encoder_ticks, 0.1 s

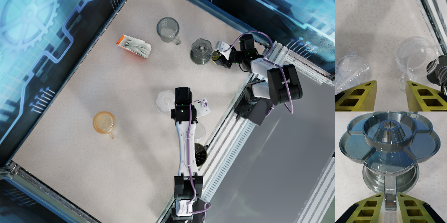R joints -42 72 13 7 -42 -41, 250 -378 35, 78 20 -59, 24 -97 -2, 13. L joints -56 115 105 -75 11 64, 199 -48 139, -11 -17 -98, -86 51 1, 37. Camera 191 149 1394, 7 -14 -99, -84 -54 1
1568,2871,2192,2123,1567,1582,13,1414,3362,3245,1197,2179,2773,37

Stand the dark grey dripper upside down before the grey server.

1563,2896,2162,2198,1549,1583,0,1420,3380,3263,1126,2214,2755,38
